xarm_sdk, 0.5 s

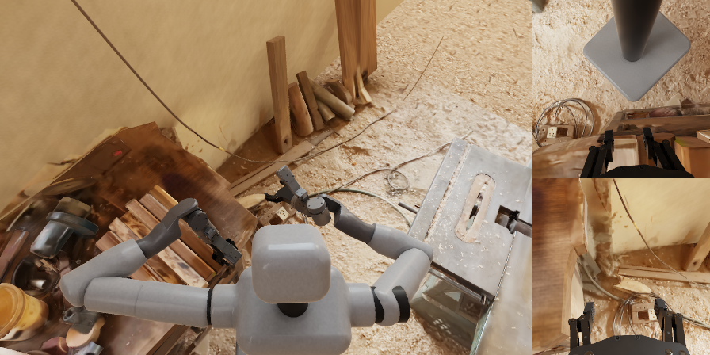R 463 30 135, 65 55 -53, 67 -74 4, 72. L 206 189 94, -23 -35 -91, -76 65 -6, 35. Camera -140 43 1194, 53 1 -85, -1 -100 -2
right.set_servo_cartesian([463.0, 29.9, 135.5, 175.2, -57.8, 45.9])
right.set_gripper_position(844)
left.set_servo_cartesian([205.9, 189.3, 93.9, -176.3, -24.5, -132.1])
left.set_gripper_position(416)

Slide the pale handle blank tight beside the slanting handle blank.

right.set_servo_cartesian([463.1, 29.7, 135.3, 175.2, -57.8, 45.8])
left.set_servo_cartesian([196.4, 183.6, 50.5, -176.9, -26.6, -131.4])
left.set_gripper_position(423)
